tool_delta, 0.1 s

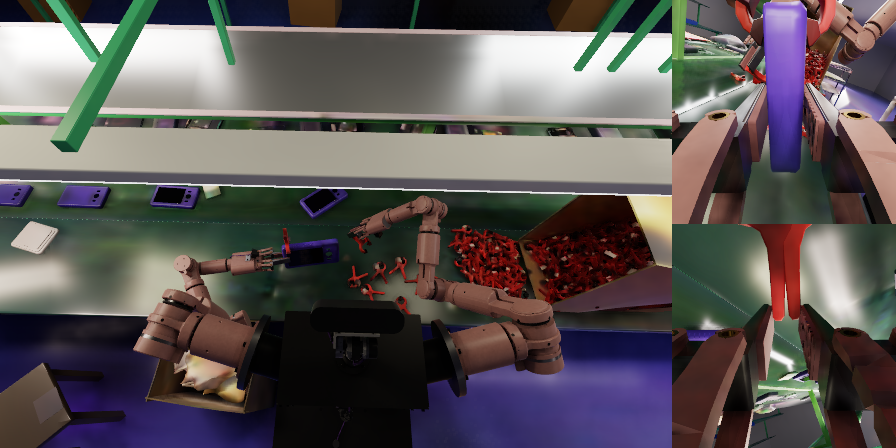R 65 1106 566, -62 77 10, -47 -27 -84, 18. L -178 1082 455, 99 -1 14, 14 -31 -94, 22. Camera 1253, 0 88 48, 100 0 0

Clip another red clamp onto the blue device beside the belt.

R457533466476469493482 L500500500500500500478
